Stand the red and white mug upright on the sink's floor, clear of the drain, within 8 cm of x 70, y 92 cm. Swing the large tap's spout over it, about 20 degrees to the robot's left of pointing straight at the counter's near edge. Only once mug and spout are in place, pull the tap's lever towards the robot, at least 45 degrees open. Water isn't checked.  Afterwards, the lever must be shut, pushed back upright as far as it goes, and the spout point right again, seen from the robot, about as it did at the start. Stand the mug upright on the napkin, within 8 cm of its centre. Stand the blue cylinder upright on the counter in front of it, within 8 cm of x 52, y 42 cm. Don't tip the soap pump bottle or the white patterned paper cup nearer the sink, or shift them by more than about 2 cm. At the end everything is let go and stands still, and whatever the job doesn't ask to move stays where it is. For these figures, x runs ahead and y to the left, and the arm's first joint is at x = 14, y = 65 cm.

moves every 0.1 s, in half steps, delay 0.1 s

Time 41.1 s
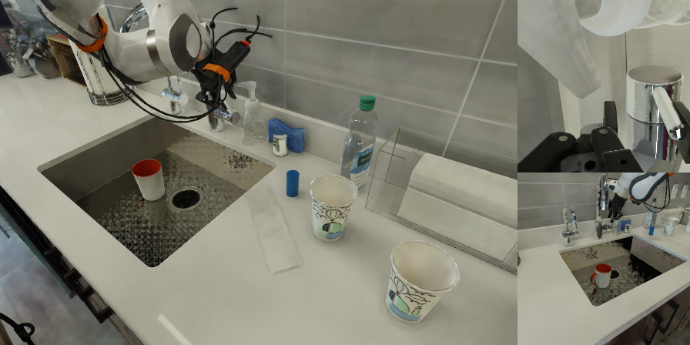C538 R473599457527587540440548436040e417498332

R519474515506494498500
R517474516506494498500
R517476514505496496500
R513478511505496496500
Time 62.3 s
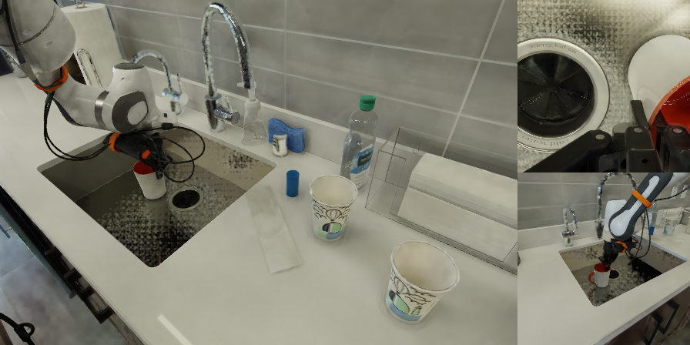C538 R413651440494600505412493546007e398509351

R500502492498502501494
R500502492
R500502492
R500502492
R500502492
R500490492
R500478492
R502442487
R506406484
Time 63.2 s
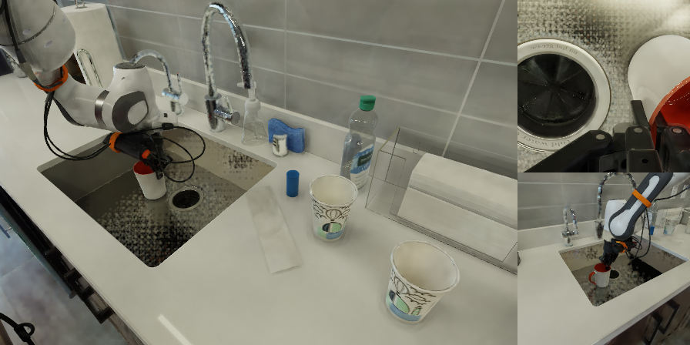C538 R414651439494600503412493547006e398507350

R507366481
R507338481
R501366483
R498406486
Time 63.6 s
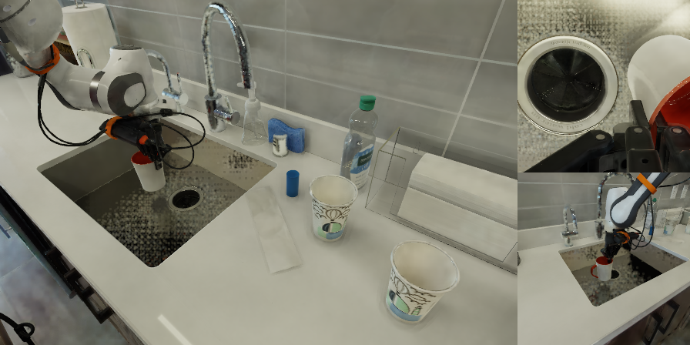C538 R416635438495600502412495547006e396500346

R492448488
R491474492
R493482498
R495480504
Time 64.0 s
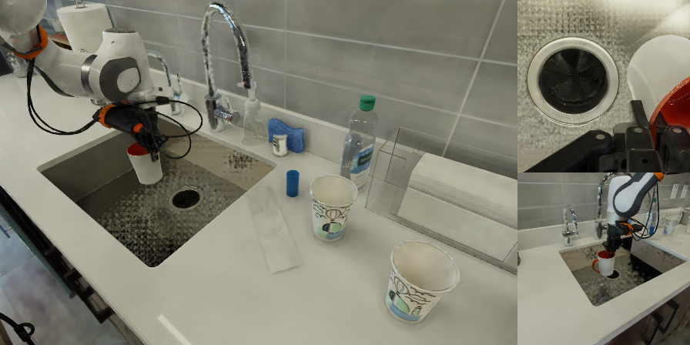C538 R416632436495600501412495547006e395496342

R496476507
R498478507
R497486505
R496494501
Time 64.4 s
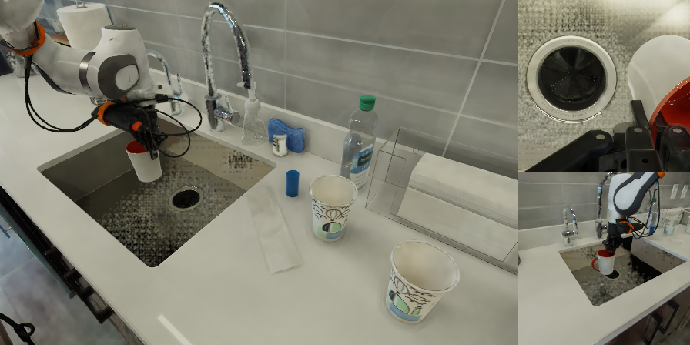C538 R416629436495600503412494548006e395495341

hold
R498506501
R499506502
R502504506
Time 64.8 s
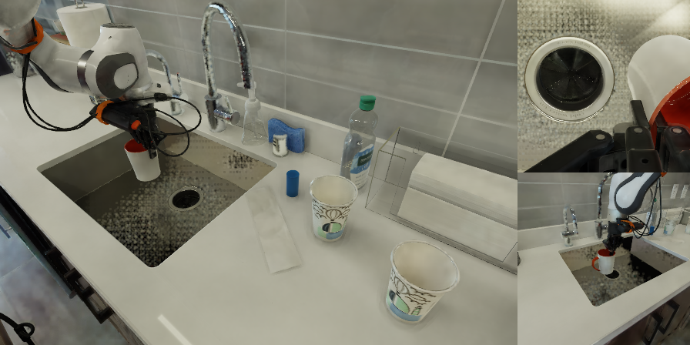C538 R415628436494600503412493547006e395494340

R502502506
R502502506
R501504504
R501504504
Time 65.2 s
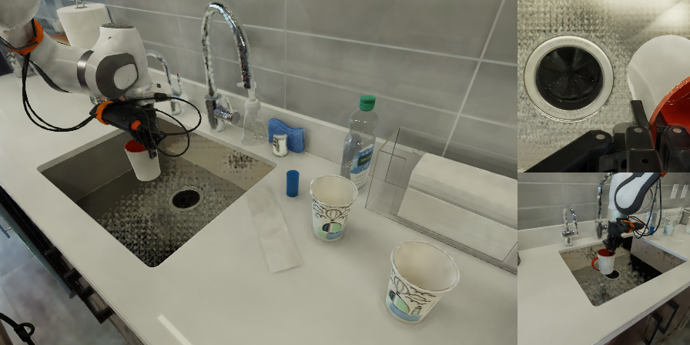C538 R415629436494600504412493547006e396494340

R501504504
R501504502
R501504502
R501504502
R501504502
R501502502
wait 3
R533474476500510500494
R564450446500518500494
R580438429500524500494
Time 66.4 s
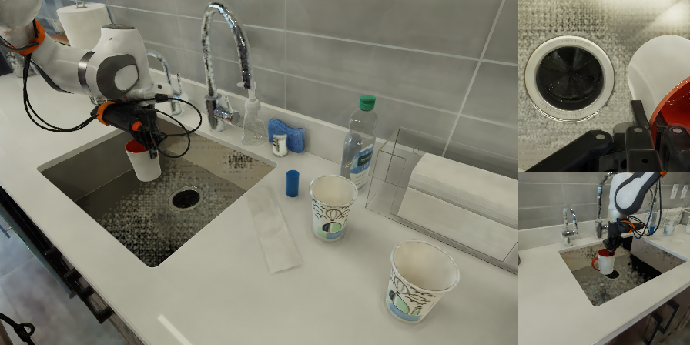C538 R418628435494600504414492550006e396493339

R582430416498524499494
R568430412498522499494
R539444426496516499494
R532450424494516502494
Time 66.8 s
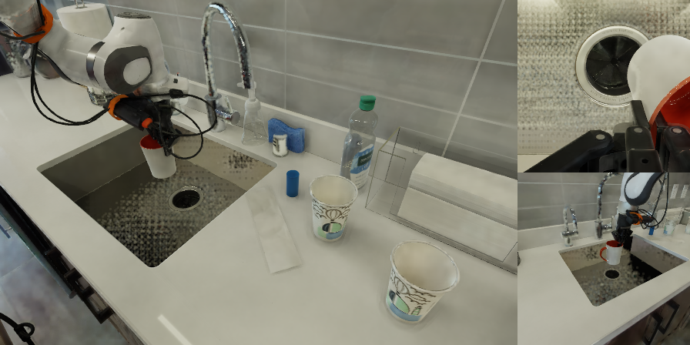C538 R432620427495600507420492559006e398488333

R536452423494516502494
R547452416494520502494
R539458426496516501494
R543458425496518501494
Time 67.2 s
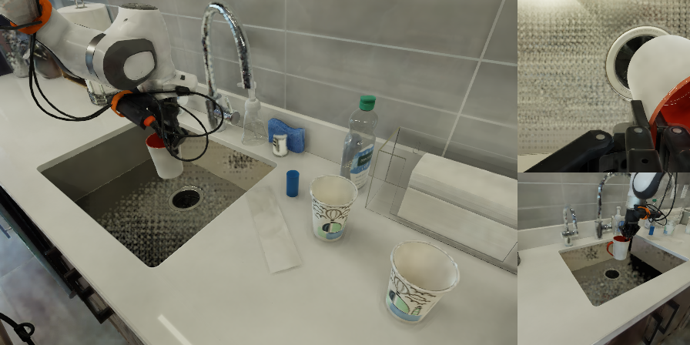C538 R440616420496600507425492566006e398485327

R542458423496518501494
R549456417495520504494
R538462429495516504494
R540460428497516503494
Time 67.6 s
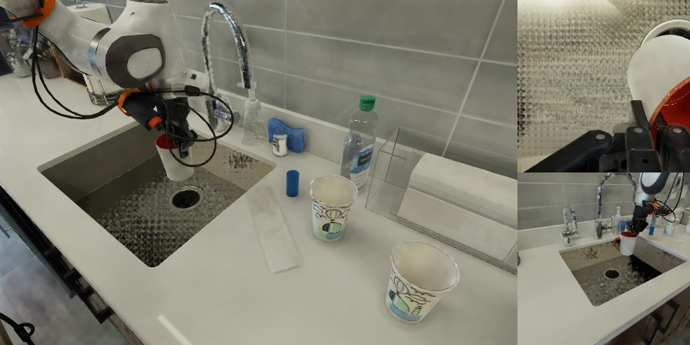C538 R448612411496600507431492572006e399482322

R541460426497516503494
R548460420497518503494
R536464431497516503494
R540462430497516503494
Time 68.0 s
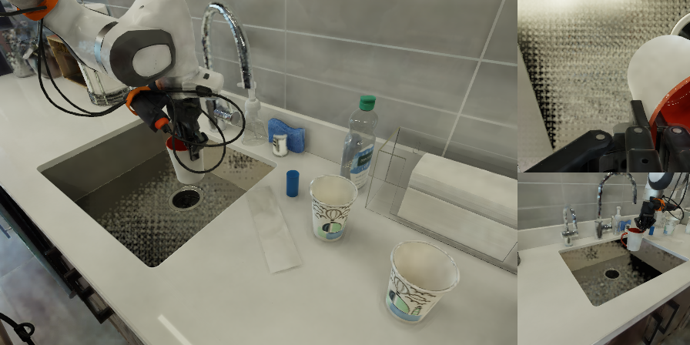C538 R457609403497600507438492578006e399480318

R540462428497516503494
R547460424497518503494
R535464434497514503494
R537462433497516503494
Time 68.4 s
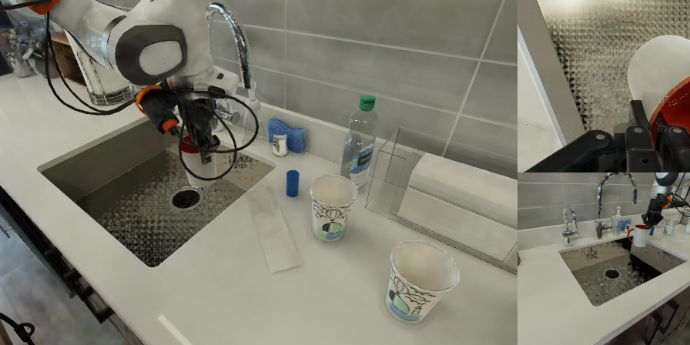C538 R466606395498600507445493583006e400478314

R538462431497516503494
R545460427497518503494
R536466436497516503494
R539466435499516504494
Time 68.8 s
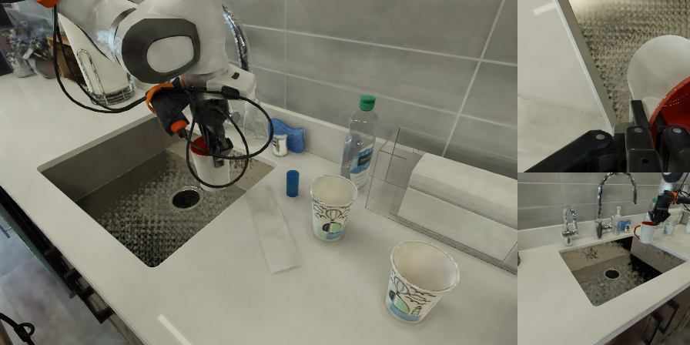C538 R475603387498600507451493587006e401477311

R541466434499516504494
R548466428499518504494
R537468441497514503494
R541470440497512503494
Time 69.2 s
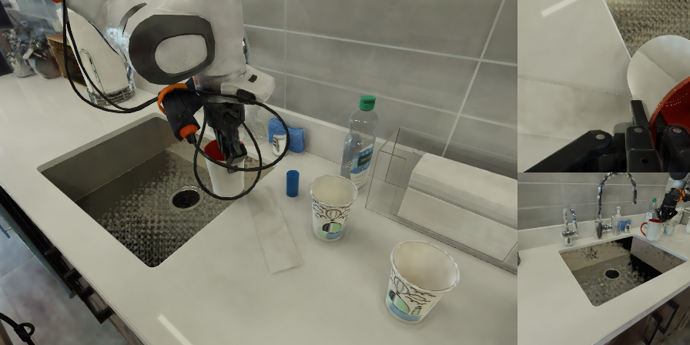C538 R483600378499600508459493591006e402477308

R545472441497512505494
R556474434497512505494
R547476445499510504494
R551484446499510502494
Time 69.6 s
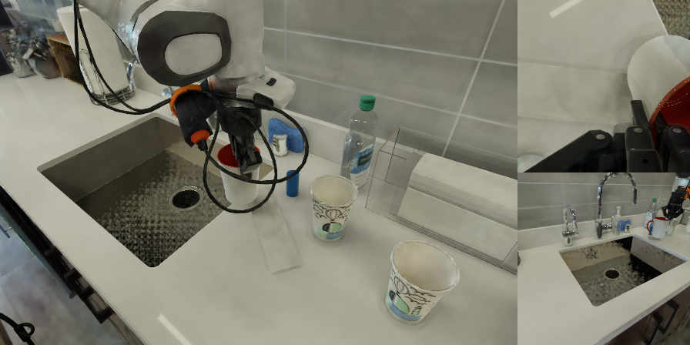C538 R491598369499600508465493593006e403477307

R553492445497508503494
R555498445497508505494
R544500458497506505494
R535514469497504505494
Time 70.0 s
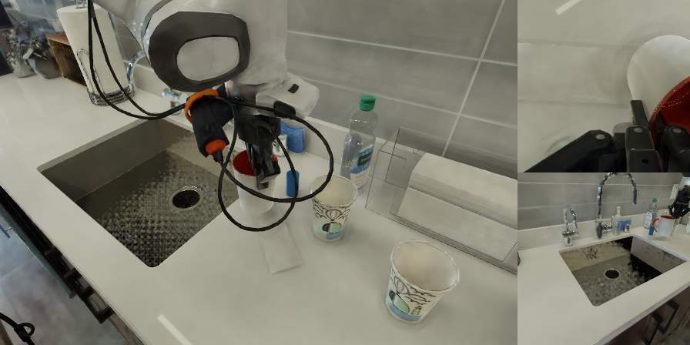C538 R499598361500600508469492595006e405477306

R526526480497504505494
R519530486
R514532492
R513526496
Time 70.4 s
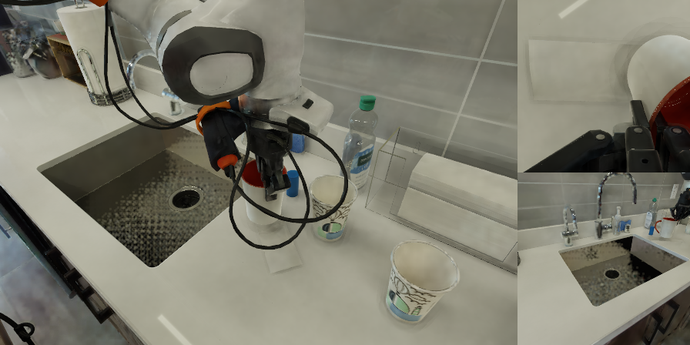C538 R500603359498600507471492595006e408479307

R514522498
R513516501
R513514501
R513514501
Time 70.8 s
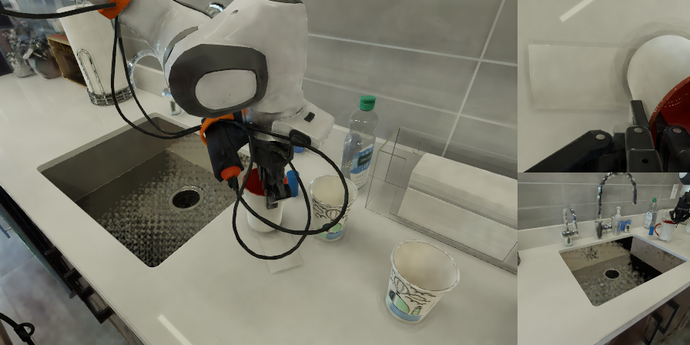C538 R501607358497600507471492595006e410480309

R511514501
R511510501
R508510500
R508508500
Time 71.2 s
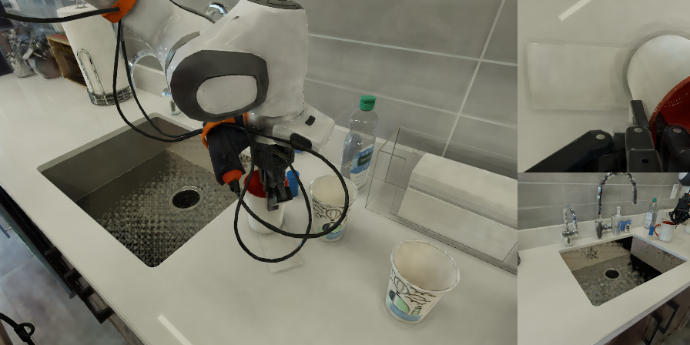C538 R501607359498600508471492595006e410481309

R508508498
R508508498
R508508498
R508508498
R508508498
R505508496
R503508497
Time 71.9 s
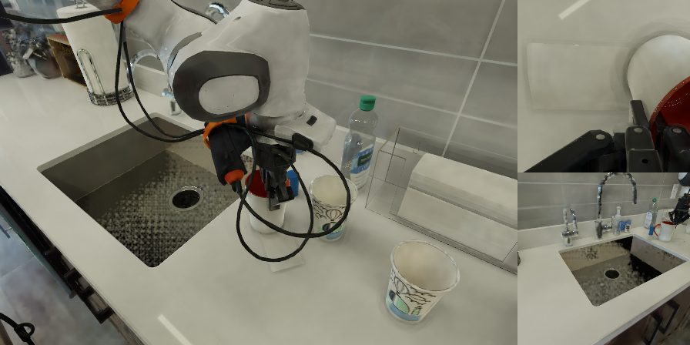C538 R502607359498600508471492595006e411481310

R501506496
R499506496
R499506496
R499506496498500501521
R499506496498500501521
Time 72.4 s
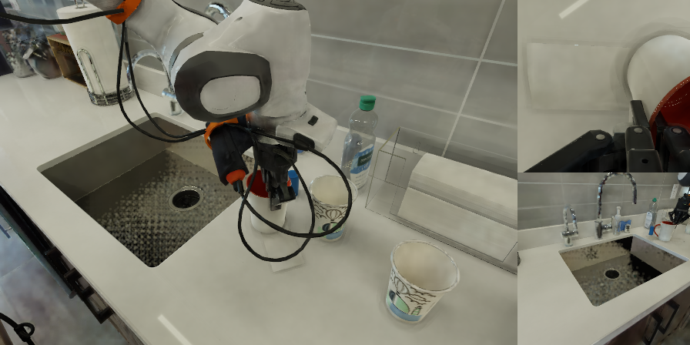C538 R502608359498600508471492595007e411481310

R499506496498500501520
R498498501500500500511
R497490505
R497486505
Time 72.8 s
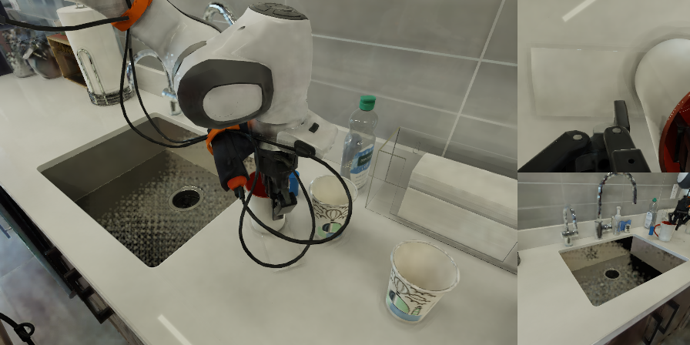C538 R503610358498600506471493596027e412482311

R497488503
R494490502
R492492500
R491492498
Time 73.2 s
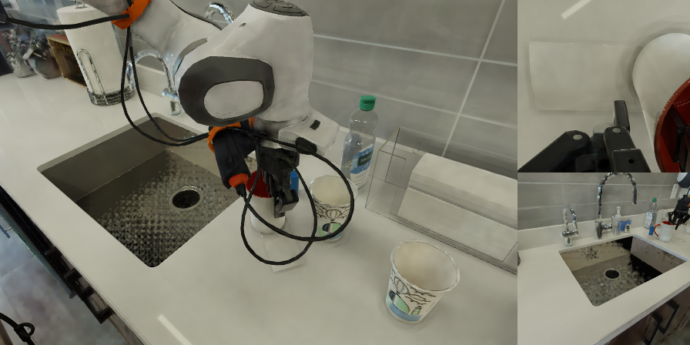C538 R503609359498600507471493595027e412482311

R491494498
R491496496
R491496496500500500515
R490492495499500502515
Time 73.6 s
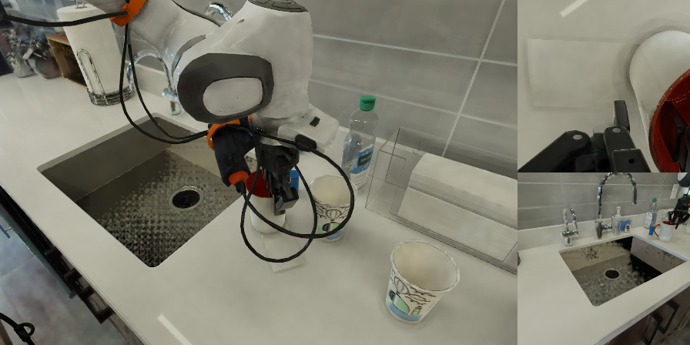C538 R503608359499600507471493595030e411481310

R493458496498500501512
R494426495
R501396512498494501500
R511376530496490499500
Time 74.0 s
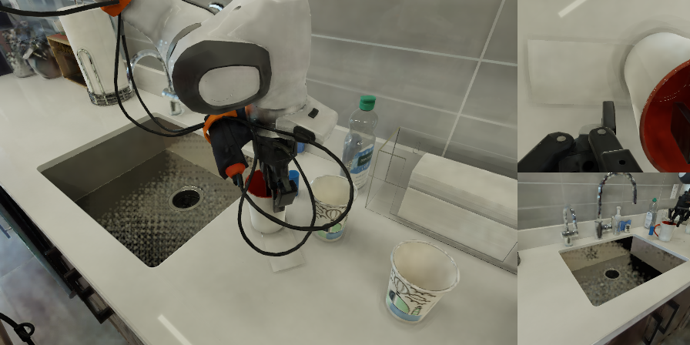C538 R502601360498600508469492595042e409480308

R522406554493486498500
R531444572491484496500
R535482579489484497500
R541516586487484499500
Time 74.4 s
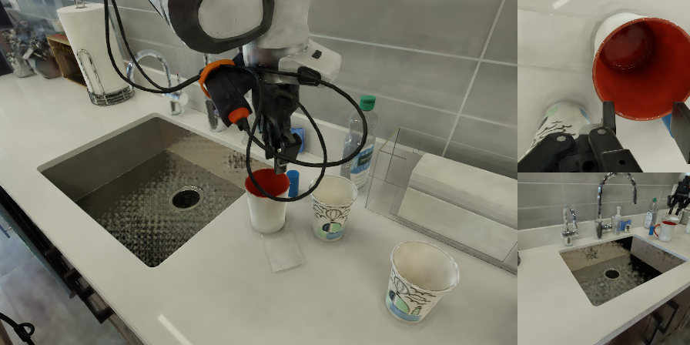C538 R503586369499600509461492592042e407479308

R549536590485484500500
R552544587487484498500
R548540565487486498500
R542544552489488499520
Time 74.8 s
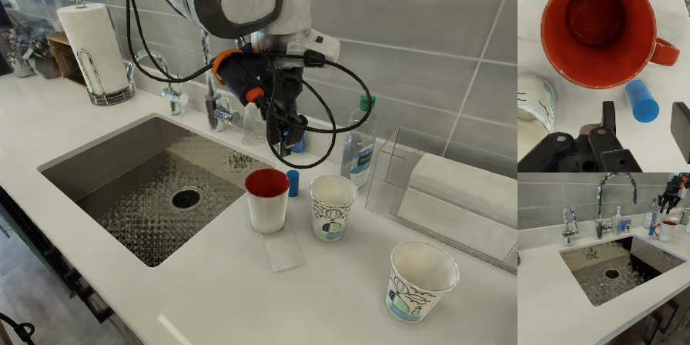C538 R507589381500600505454495589042e411483315

R536542539492490500520
R535542534492490500518
R529540529492492500509
R526538526494494500500
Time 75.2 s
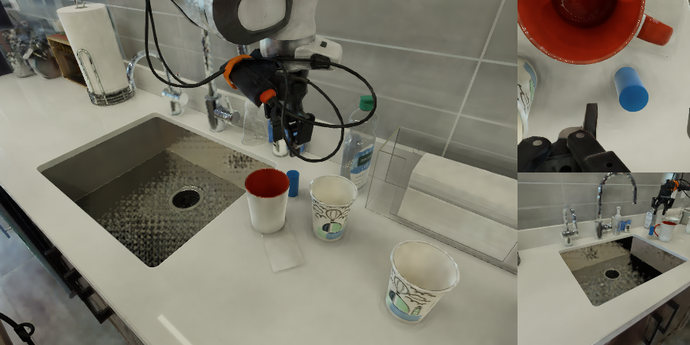C538 R510593386500600503450497587062e415488320

R523534522494494500500
R520530519494494500500
R520528519494494500500
R520528517494496500500
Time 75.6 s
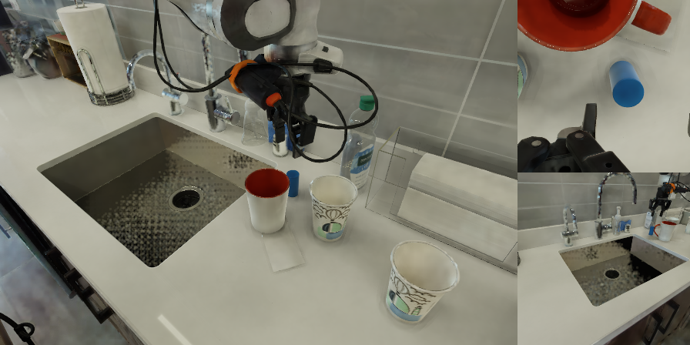C538 R511596389500600503449498586062e417491323

R518530518494496500500
R516526512494496500500
R515522508494496500500
R514518504494498500500
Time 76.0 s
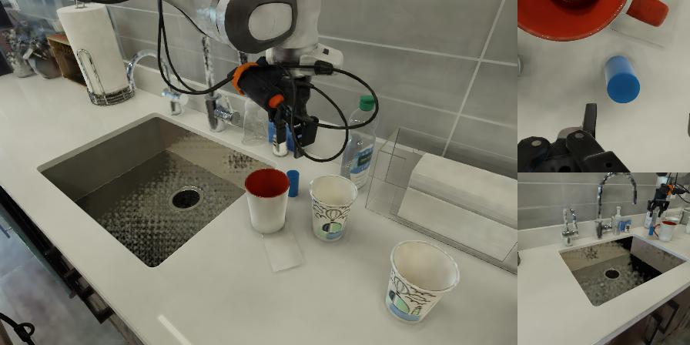C538 R512597391500600502448498585062e418492324

R513516502
R511516503
R511516501
R509516502
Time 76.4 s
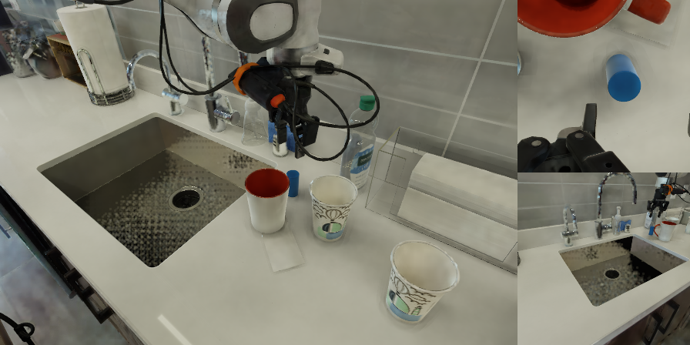C538 R512598391501600501447499585062e419493325

R507512502
R506506500
hold
hold
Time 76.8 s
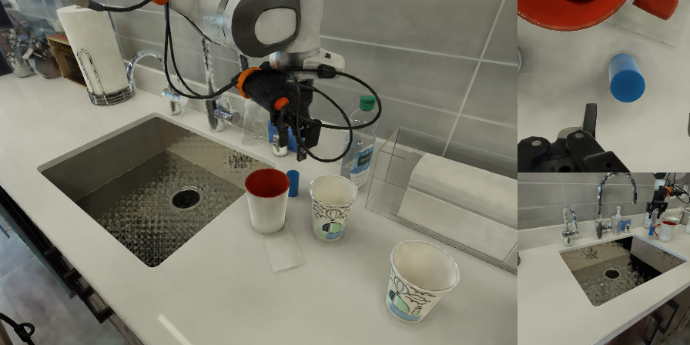C538 R513600391500600500446500584062e420495326

R498496501
R496498501
R496500499
R496500499
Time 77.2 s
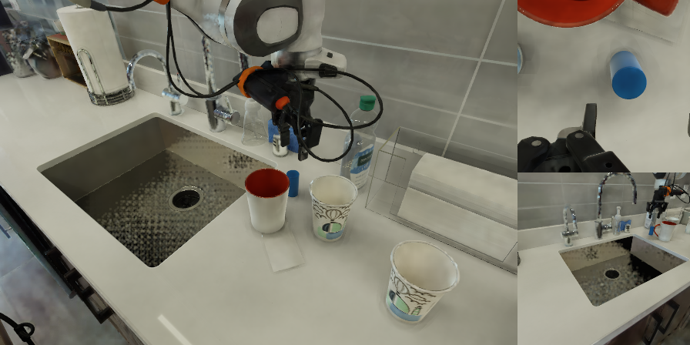C538 R514599392500600500447500585062e420495325

R498500499
R497500497
R497500497
R497500497
R497500497
R497500497
R497500497
R497500497
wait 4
R498496501
R500526500
R501558502
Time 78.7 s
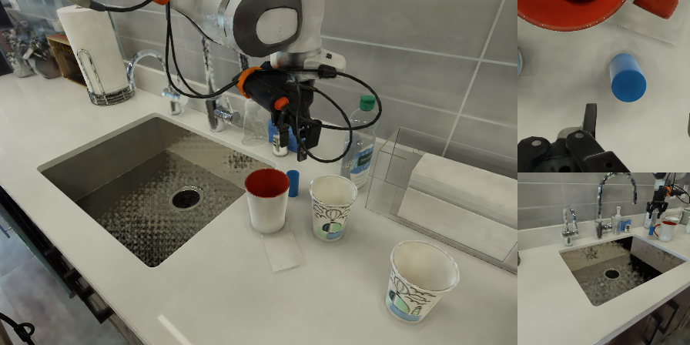C538 R513600391500600500447500585062e420495326

R501556504
R507572509
R510580514
R513576515
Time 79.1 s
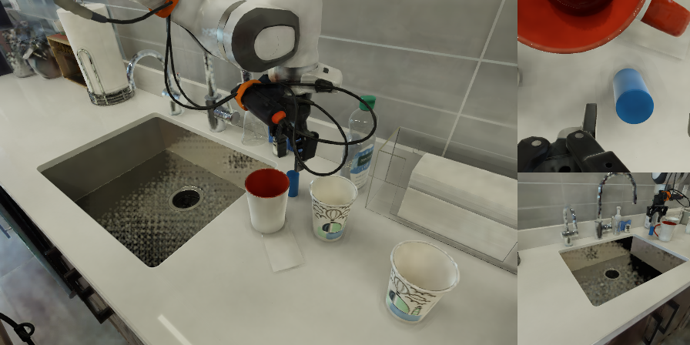C538 R512608390499600498447501585062e421496327

R513570515
R513558515
R513550517
R513536517506500498492
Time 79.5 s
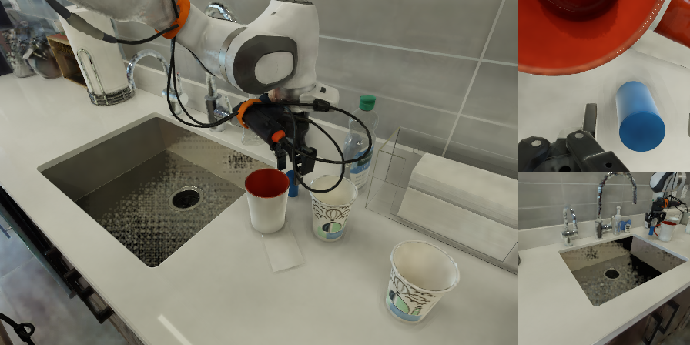C538 R512616389500600497447502585062e423499328

R513526517506500500492
R513518515506500500494
R513514517506500500500
R513514517506500500500
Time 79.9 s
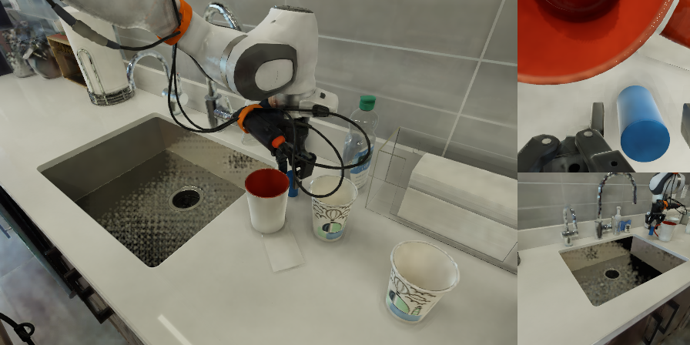C538 R512617389500600497447502585054e423500329

R511514518506500500500
R513512515
R512510511
R509506510
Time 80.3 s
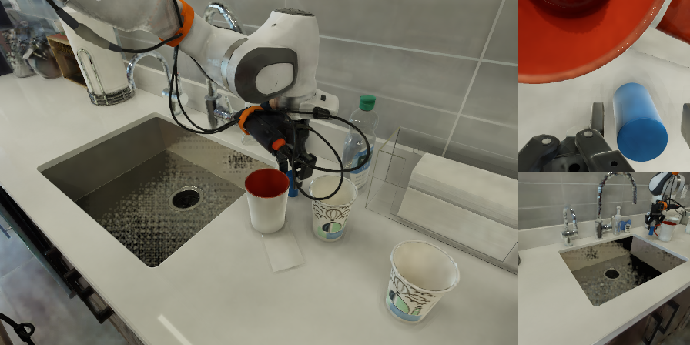C538 R513619391500600499448500585054e424501329

R506502507
R503498503502498499460
R500498500500498500460
R498498499500500500460
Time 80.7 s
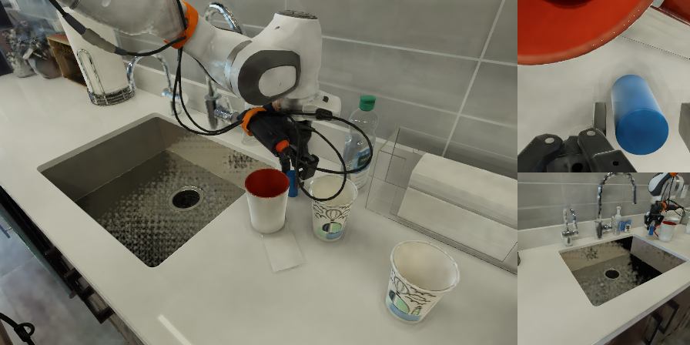C538 R514619392500600500447500585042e425502330

R498498499500500500460
R498498499500500500467
R497498497500500500470
R497498497500500500470
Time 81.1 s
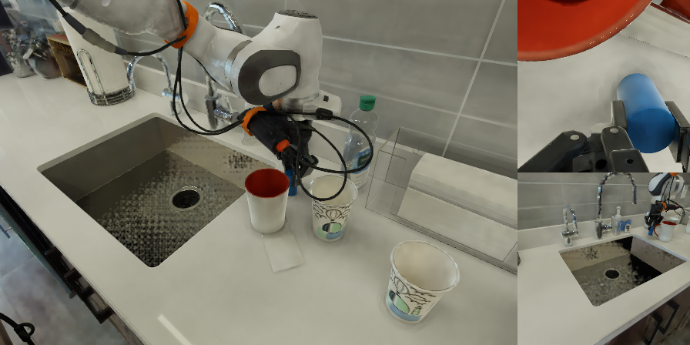C538 R514619392500600500447500585030e424502329

R497498497500500500470
R497498497
R497498497
R497500497
R497498497
R497486497
R497472497
R494426495
R494382493
R491396490
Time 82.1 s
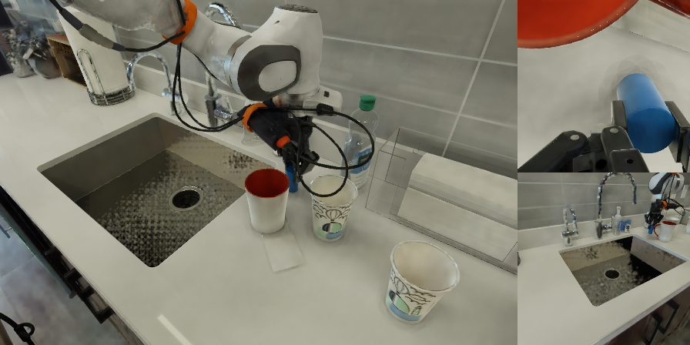C538 R514614393501600502447499585030e423500328

R490426486
R493464483494500502490
R493494483492500502490
R494504481492500502490
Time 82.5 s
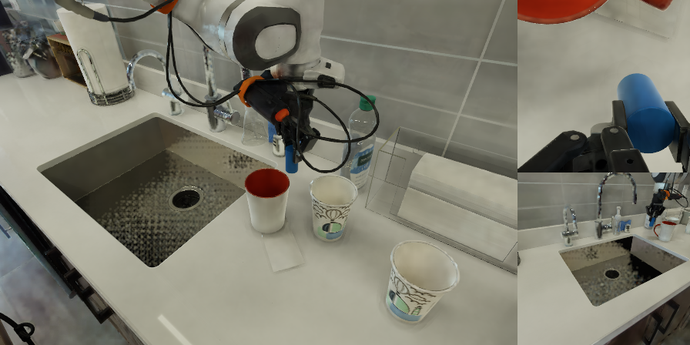C538 R514604393501600504447497585030e421496326

R495502483492500502490
R498500486492500500490
R500498492
R501496498
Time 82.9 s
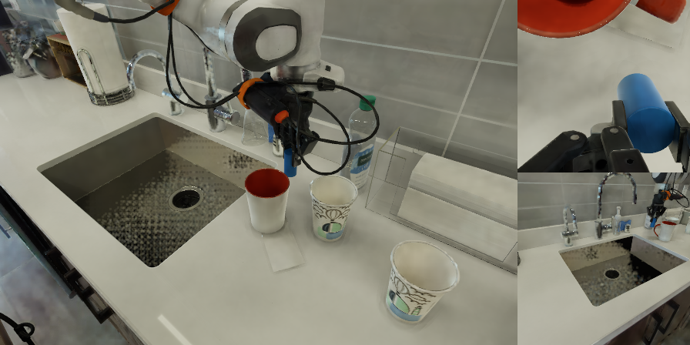C538 R513605391500600501446499584030e421496326

R501496504
R501496504
R501496504
R503496503
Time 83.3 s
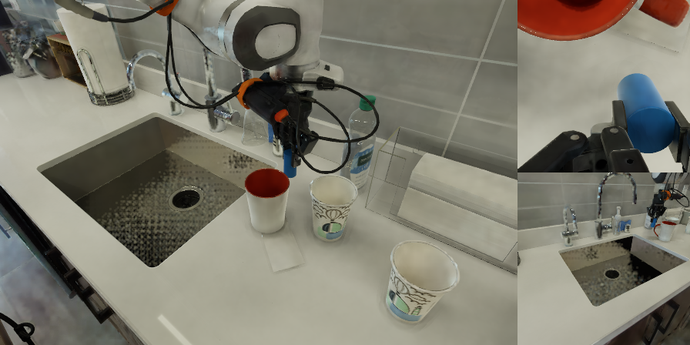C538 R513604391500600500446500584030e421496326

R502498501
hold
hold
hold
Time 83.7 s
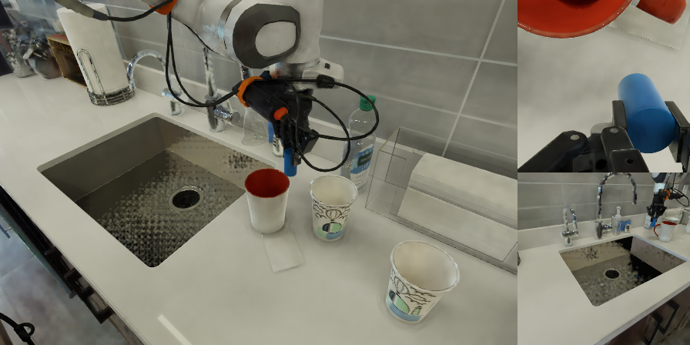C538 R513604391500600500447500585030e421496326

hold
R500464477
R500426450500498500490
R498392428
R490370415502494501490
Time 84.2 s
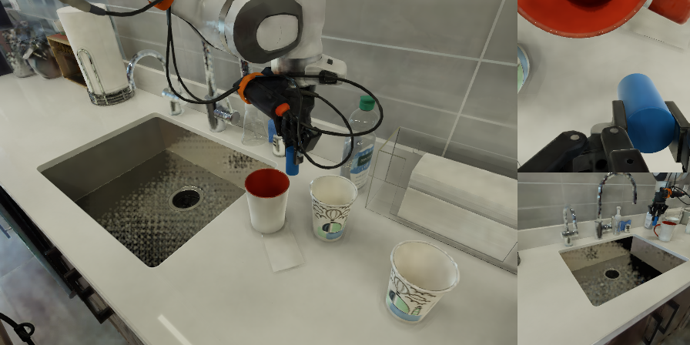C538 R515597387501600498448502585030e419493323

R480374410504492501490
R471390406505490503490
R460420405505490503490
R454446405503488503490
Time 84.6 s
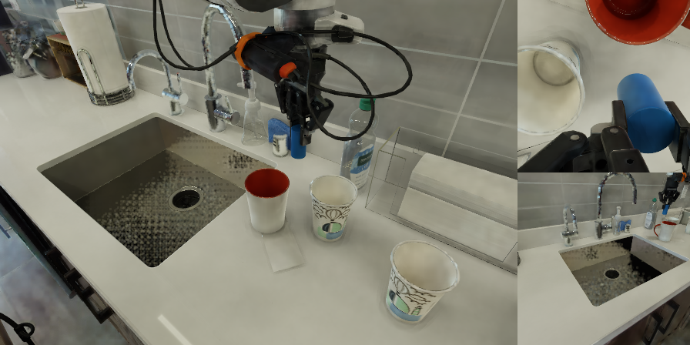C538 R515579374501600499448501585030e414485315

R457474431502490501490
R452498433502490501490
R447512430504488501490
R454514442504488499490
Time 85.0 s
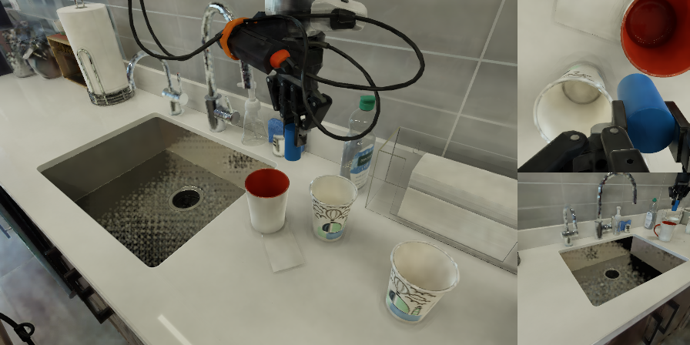C538 R510575363499600498447501585030e408479308

R456524440506490498490
R454534440507490496490
R452540441507490496490
R449548438507490494490
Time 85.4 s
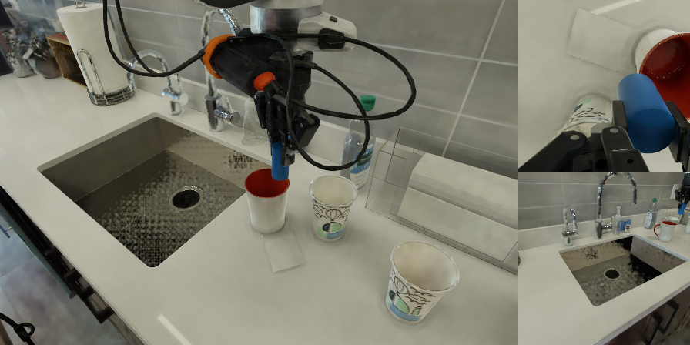C538 R504580354498600497446501584030e404476303

R446552436507490494490
R444554437507490494490
R456536454507490496490
R456536454509490493490
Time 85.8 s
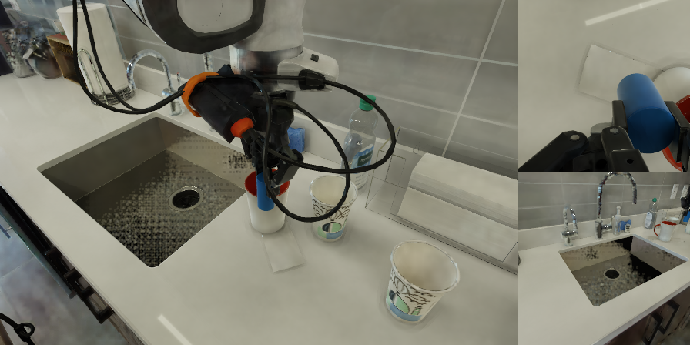C538 R498588345497600497445501583030e401474299

R457538452509490493490
R452546443507490494490
R462534455507492494490
R462534455507492494490
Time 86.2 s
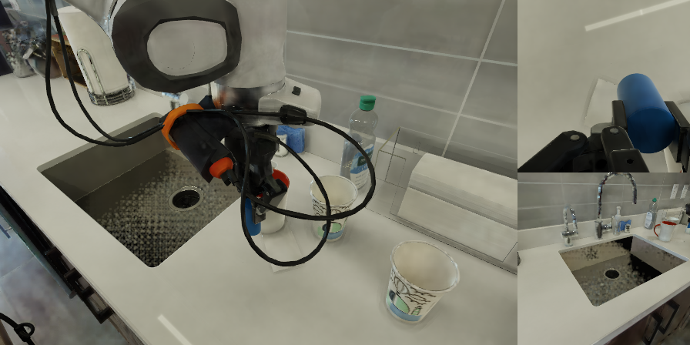C538 R492595338497600497444501583030e398473295

R459538451509492493490
R455544444507490494490
R464532456507492494490
R465538458507492494490
